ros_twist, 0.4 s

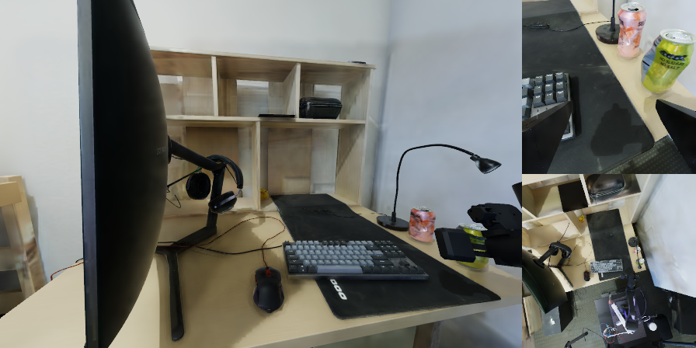R 357 -146 107, 78 -33 -53, -38 -92 1, 85. Camera 77 381 343, 98 -14 -16, -14 -99 0

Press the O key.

twist: {linear: {x: 0.045, y: 0.195, z: 0.024}, angular: {x: 0.20, y: 0.69, z: 0.48}}
gripper: {position: 0.086}
